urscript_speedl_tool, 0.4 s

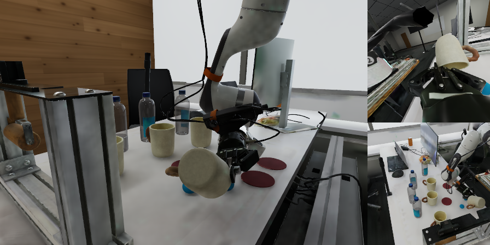R 96 223 407, -26 9 -96, -92 29 27, 11. Camera 303, 0 25 97, 100 0 0

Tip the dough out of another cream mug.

speedl(in_tool([0.000, -0.002, 0.001, 0.00, -0.01, 0.00]), a=5)
rq_move(255)
